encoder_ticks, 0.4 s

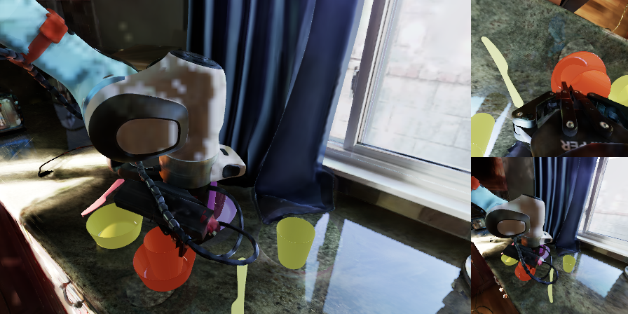R joints -10 -5 -3 -142 9 133 -39, 434 -80 78, -6 13 -99, -33 93 14, 3. Camera 193 -407 481, 68 57 -47, 64 -76 1
1938,1990,2010,429,2146,3561,1604,3

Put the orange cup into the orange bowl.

1939,1984,2012,414,2143,3578,1607,26
